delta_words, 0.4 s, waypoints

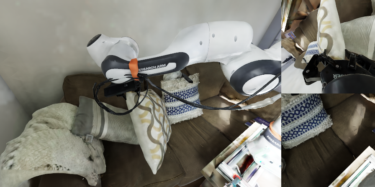R -32 378 523, 38 89 26, -93 38 5, 77. Camera 986, 2 56 83, 100 -4 0

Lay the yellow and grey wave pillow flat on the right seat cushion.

R away 2 tipaway 1 tipright 1 close 51
